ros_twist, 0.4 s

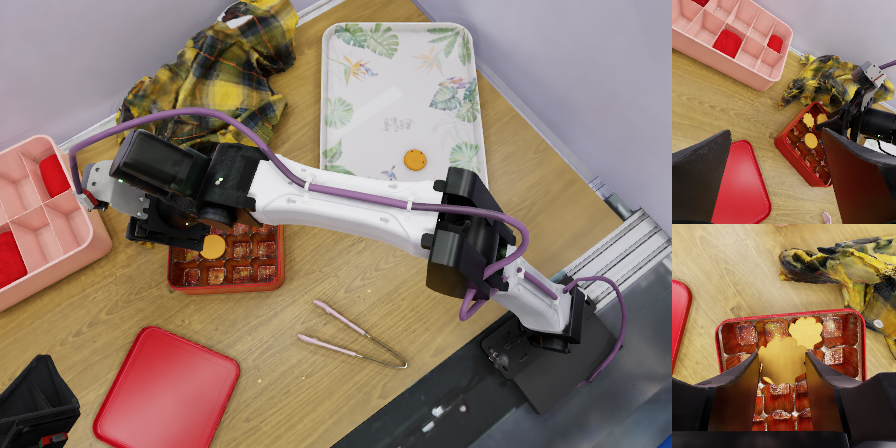R 445 86 126, 40 54 -74, 81 -59 0, 40. L 306 280 290, 96 3 -27, 17 -85 50, 84. Camera 150 -5 752, 24 -16 -96, -58 -82 -1

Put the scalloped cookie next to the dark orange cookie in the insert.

right_twist: {linear: {x: 0.003, y: 0.013, z: -0.062}, angular: {x: 0.00, y: 0.02, z: 0.00}}
right_gripper: {position: 0.035}
left_twist: {linear: {x: 0.000, y: 0.000, z: 0.000}, angular: {x: 0.00, y: 0.00, z: 0.00}}
left_gripper: {position: 0.084}
